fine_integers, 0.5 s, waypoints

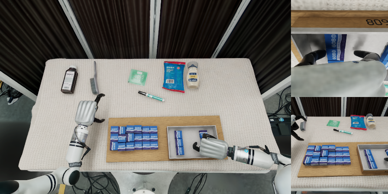R 331 -275 32, 36 1 -93, -4 100 0, 56, tips -5 90 128, -14 138 141, -19 78 87, -34 80 74, -52 78 70. L 480 196 90, 41 -56 -72, 85 -4 52, 105, tips 9 67 142, 20 161 140, 24 79 86, 38 78 74, 53 77 64. Camera 198 -2 873, 40 0 -92, 1 -100 0
33090,-27464,3194,-507,27745,38,5583,-454,8963,12812,-1418,13836,14086,-1923,7841,8684,-3426,7991,7389,-5171,7807,6969,47990,19577,9006,18491,14862,-433,10491,870,6674,14226,1975,16100,13970,2404,7863,8648,3794,7846,7421,5336,7712,6406

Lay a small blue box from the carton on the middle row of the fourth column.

33173,-27265,4567,-509,27762,100,1010,-292,9664,11920,-1430,12737,13971,-1923,7841,8684,-3426,7991,7389,-5173,7807,6975,47989,19577,9006,18491,14862,-433,10500,868,6666,14229,1975,16101,13969,2404,7863,8647,3794,7846,7421,5334,7713,6399
